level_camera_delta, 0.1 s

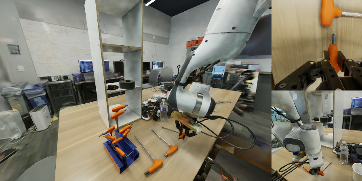R 287 438 467, -10 99 8, -58 -12 81, 21. Camera 501, 0 28 96, 100 1 0

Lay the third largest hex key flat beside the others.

R510538509500500496479
